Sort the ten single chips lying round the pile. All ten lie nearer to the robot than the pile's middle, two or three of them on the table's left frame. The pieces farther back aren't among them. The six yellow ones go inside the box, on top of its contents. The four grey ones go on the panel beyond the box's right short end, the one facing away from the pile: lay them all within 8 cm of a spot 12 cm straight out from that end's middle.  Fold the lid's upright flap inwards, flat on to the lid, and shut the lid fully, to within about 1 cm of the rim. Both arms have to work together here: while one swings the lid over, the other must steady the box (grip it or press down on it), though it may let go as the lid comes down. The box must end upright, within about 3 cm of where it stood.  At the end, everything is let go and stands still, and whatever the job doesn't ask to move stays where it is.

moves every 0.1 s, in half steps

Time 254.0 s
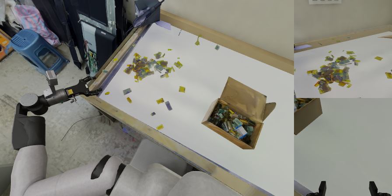C570 R668658201499561579600500501071e597624114 L439654327582527550552501415070e406631215

R500476500
R500450500
R498434541500494500460
R498432581499490498460
R495432603499486498460
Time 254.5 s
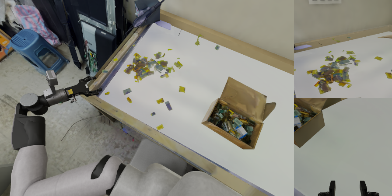C570 R668645211496561579600501505034e605621118 L439654327582527550552501415070e406631215

R496432600499486498467
R497432599499488498479e578490555
R497430599499488498492e578488564
R496424602499486498500
R496426602499486498500
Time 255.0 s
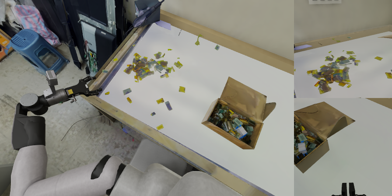C570 R668628236488563577599501515003e623616132 L439654327582527550552501415070e406631215

R496430602499488498500
R496430600499488498500
R496428600502488499500
R496428602502488499500
R496456560499492498500
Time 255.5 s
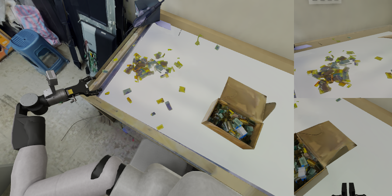C570 R667612259481563575597500525003e637608153 L439654327582527550552501415070e406631215

R495482522
R503496501
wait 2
Re500500500
R504500498e499500498
R508502494500502500500e498500496
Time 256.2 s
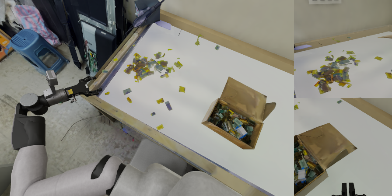C570 R667611261481563575597500525003e638607156 L439654327582527550552501415070e406631215

R513506491500504500500e496500493
R520510486500506500500e497500488
R523510484500506500500e497500488
R527512482500508500500e496502487
R530514479500508500500e495502485
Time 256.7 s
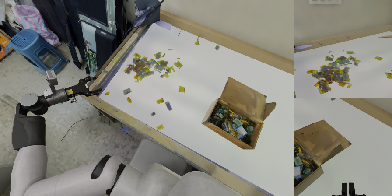C570 R672613257485564575598500520003e637607153 L439654327582527550552501415070e406631215

R532518475500508500500e494504483
R534520474501510502500e494506483
R534524474501510502500e494508483
R536530473501510502500e494510483
R534534474502510504500e492512484
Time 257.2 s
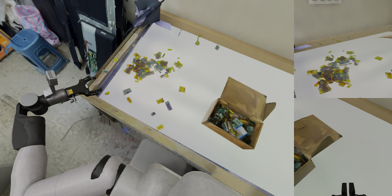C570 R681619251490563577599500513003e635609150 L439654327582527550552501415070e406631215

R533540473501510506500e492516484
R532546475501510506500e494518487
R530552479502510508500e495524489
R525552483502508508500e496528493
R522550489504506507500e496534497
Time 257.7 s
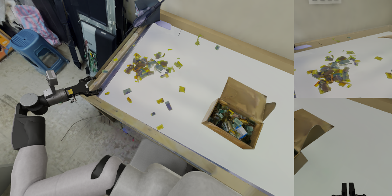C570 R688633246492563577600507505003e634614147 L439654327582527550552501415070e406631215

R515544499505504506500e498536501
R511544508508504507500e500538504
R504546518508502507500e500534509
R498554523506500508500e502532513
R493556530504498509500e504530518
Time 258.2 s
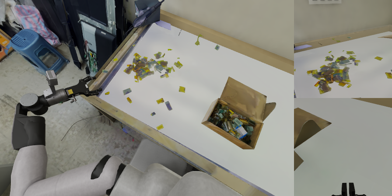C570 R689646249489559580599513504003e634622149 L439654327582527550552501415070e406631215

R486552540504496509500e506528522
R482546549505494506500e506526526
R477542553504494505500e508524530
R471538559504492503500e509520531
R468534562504490503500e509516536
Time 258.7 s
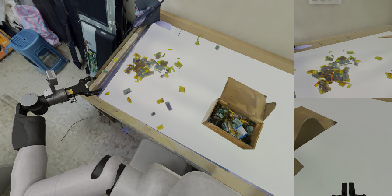C570 R684659261482557580598517510003e636627155 L439654327582527550552501415070e406631215

R467530565503490501500e510512539
R465524566502488499500e511506541
R464516567502488499500e512502543
R465510566501488497500e511498541
R466508563499488494500e511494541
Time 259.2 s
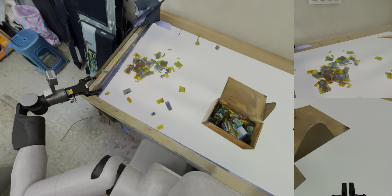C570 R675665277475557578597516519003e638628165 L439654327582527550552501415070e406631215

R469504560501488493500e510490539
R469500555501488493500e509488536
R475498548498490492500e508486534
R477494545500490491500e507482532
R481492543499492489500e506480530
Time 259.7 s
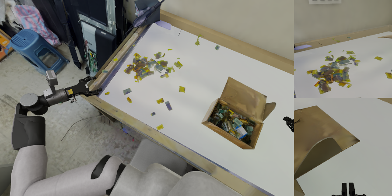C570 R669666289472560575596509528003e640625174 L439654327582527550552501415070e406631215

R484494537497494490500e505482529
R486492531498492492500e503482525
R491492527498494492500e504482522
R493492521500496491500e503482516
R494492519501496493500e502486513
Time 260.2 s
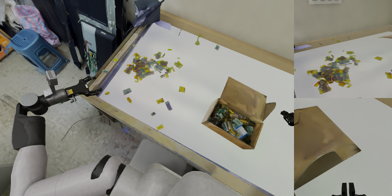C570 R667664295474563573595502532003e641620179 L439654327582527550552501415070e406631215

R494496514499496494500e502488513
R495496512e501492511
R496496506e501496506
R497498504e500498504
R497502504
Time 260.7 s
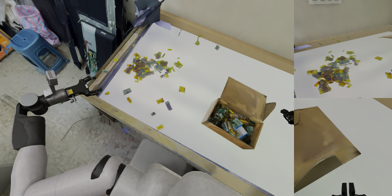C570 R667663296474564572594500533003e642619180 L439654327582527550552501415070e406631215

R497502504
R496502502
R496502502
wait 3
L500498504e500500500
L500494513499496498500e499498503
L500488527500490496500e497498504
L499482538499486494500e496496506
L501478548496482493500e496494511
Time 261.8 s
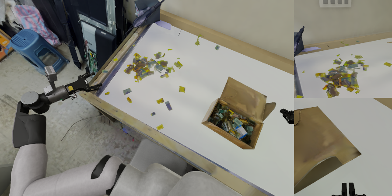C570 R666664297474564572594500534003e642619180 L438652332579525556558499419070e406631216

L500478555496478491500e495492512
L499478561496476491500e494490514
L496484564492474493500e494490519
L496488564489474492500e493490521
L497494562488472493500e493488521
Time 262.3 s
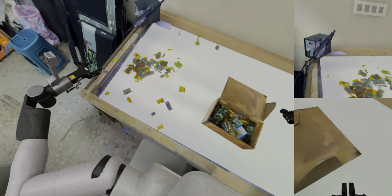C570 R666664297474564572594500534003e642619180 L436647351563524574578487438070e404629220

L495504558484472495500e493488521
L498514550480472496500e494488523
L497524544477472498500e494488525
L501532533476474501500e494488525
L500538522473476504500e494488525
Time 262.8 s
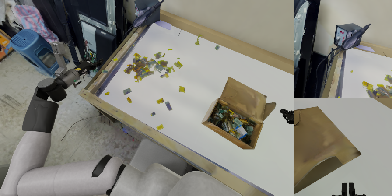C570 R666664297474564572594500534003e642619180 L433653362541539582591475466070e403626226

L503544512472478507500e495488527
L505546502472482511500e497488526
L507550492471484514500e497488526
L506548486471486514500e497488526
L507546479472490516500e498488523
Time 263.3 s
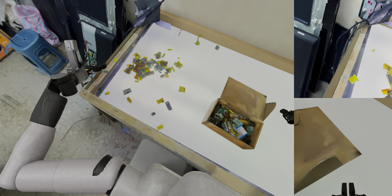C570 R666664297474564572594500534003e642619180 L432666361521564574597480490070e402623232

L503540474476492519500e499490521
L504534471477494518500e500492518
L504528471479496517500e500492518
L503522474484498517500e499492516
L502518477486500516500e500494513
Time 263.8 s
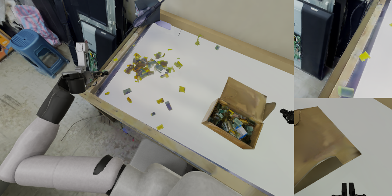C570 R666664297474564572594500534003e642619180 L431675354505579561600495498070e402621237

L501514479488502512500e501496511
L502508486493502508500e499496507
L501504493495500504500e500496504
Le500498504
hold
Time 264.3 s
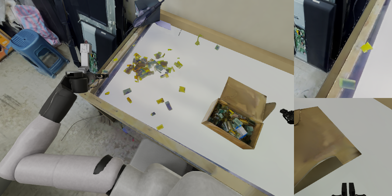C570 R666664297474564572594500534003e642619180 L431676351501582557600500497070e402620239

hold
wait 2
R490500507499498498500 L503502505500502500488
R481500516 L503506510500502500488
R476500519500496500500 L500508513501502502492
R477498518 L500508513
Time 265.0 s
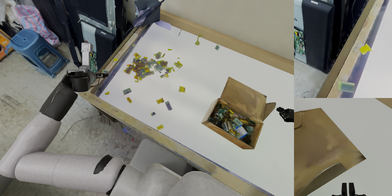C570 R663664299473564572594500535003e641619182 L432677353502582558600501496059e402620240

R479496517500498500500 L502508513498502501500e503512514
R477496518 L500508513e504512513
R476494519 L502504517502502499500
R476494519500498500500 L503504516
R477496516 L503506514500502500500
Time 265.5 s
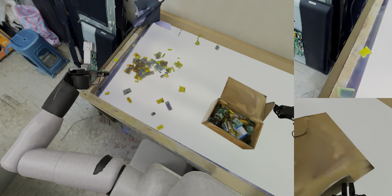C570 R657664304472565571593500536003e641620184 L433679357503582557600501494059e403621244

R477496518 L503506514
R475496517 L498506514500502500500
R476500514 L500506513
R487500509 L500504509
R489504505 L502504508500502500500
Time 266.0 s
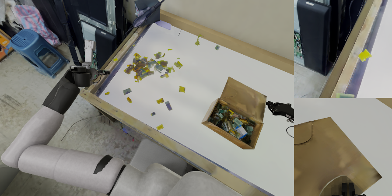C570 R652664307472564571593500537003e641620185 L433680359504582557600501492059e403620247

R487506506 L501504511
R484510508 L498506510
R486508507 L500506509500502500500
R487508506 L500504509
R489506505 L499504507
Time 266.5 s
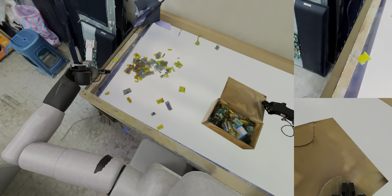C570 R649667309472564571593500537003e641621185 L434681362505582557600500491059e403619249

R491504504 L498504505
R495506503 L500504504
R496506502 L498504505500502500500
R496506500 L500504504
R494506501 L498504505
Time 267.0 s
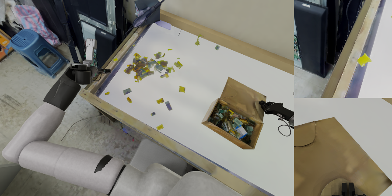C570 R647669309472565571593500537003e641622186 L434681363506582557599500490059e404619250

R496508500 L500504504
R498508501 L500504504
R498506501 L500504504
R496506502 L500504504
R496508500 L500504504500502500500
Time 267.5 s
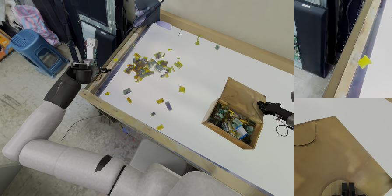C570 R646671309472564571593500537003e641622185 L434682364506582557599500489059e404618251

R496508500 L500504504
R496508500 L497504504
R496508502 L499504503
R498504501 L499504503
hold
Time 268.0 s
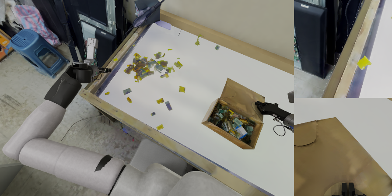C570 R645672309472564571593500537003e641623186 L434682365506582557599500489059e404618252

hold
hold
L498506501
L498510501
L499512498
L499512498
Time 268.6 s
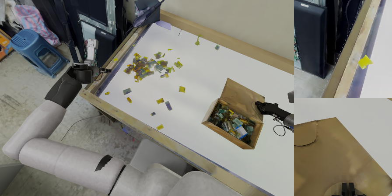C570 R645672309472564571593500537003e641623186 L434684365506582557599500489059e404618252

L500512500
L500512500
L497512499
L497514499
L498514501
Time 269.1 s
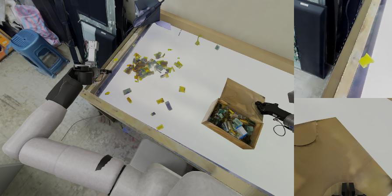C570 R645672309472564571593500537003e641623186 L434686365506582557599500489059e404617252

L499514498
L500500500500500500500
L500500500
hold
hold
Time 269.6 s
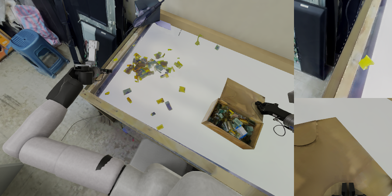C570 R645672309472564571593500537003e641623186 L434686366506581558599500489059e404617253

L499504498500500500460
L499506498500500500460
L501506497500500500460
L501508497500500500466
L500508496498500501466
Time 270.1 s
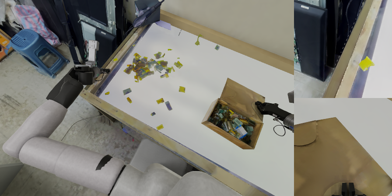C570 R645672309472564571593500537003e641623186 L434686367506581559599500489035e404617253

L500508496498500501466
L500508496
L500506496
L499506494
L499508494
L500508496
L500506496
L499482494
L499458494
L539434490502510499490
L580426481504518498490
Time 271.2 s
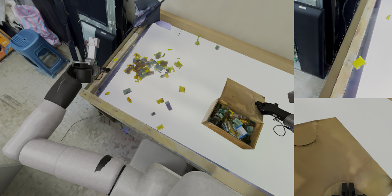C570 R645672309472564571593500537003e641623186 L439679363508582557599501485035e404618252

L599426474504522498490
L595426476502522499490
L595424476502522499490
L597424475504522500490
L597426475504524500490
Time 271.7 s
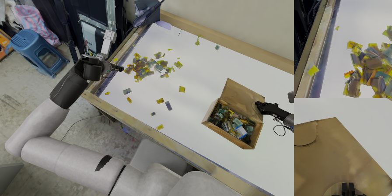C570 R645672309472564571593500537003e641623186 L463661356519582554594500466035e405617255

L597426475503524501490
L556452488503512501490
L518480500504504500490
hold
hold
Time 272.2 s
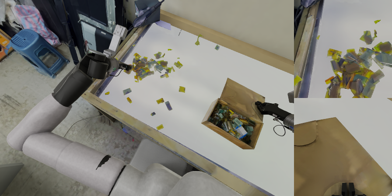C570 R645672309472564571593500537003e641623186 L472654353523582553591501459035e406615259

hold
Le500500500
L502500499e500502500
L502504499e500504500
L503508501499500498490e500506500
L504512500498498496490e500508500
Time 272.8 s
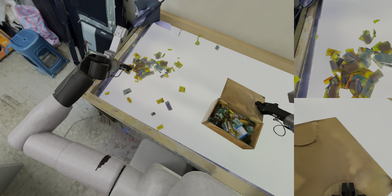C570 R645672309472564571593500537003e641623186 L473655353524582553591500458035e406616259

L506514499e500510500
L508518498498498496490e502512499
L512518497497498495490e503514501
L513520498497498495490e503514501
L519522497497500495490e504516503
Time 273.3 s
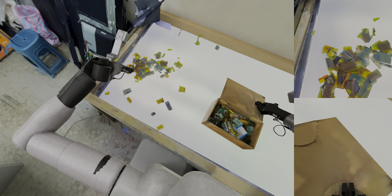C570 R645672309472564571593500537003e641623186 L475660353526582551592496460035e407619259

L522524496497500495490e504518505
L527526496497500495490e504518505
L530526494497502495490e505520506
L535526494498502492490e508520507
L541524493498502492490e509520509
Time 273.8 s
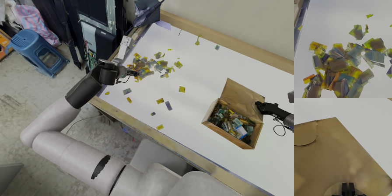C570 R645672309472564571593500537003e641623186 L483668351531582549591490460035e409624261

L544526490496504493490e512520514
L550524489497506495490e512520516
L555524489497506495490e514518520
L556522488497506495490e515516522
L558518487500506496490e515516522
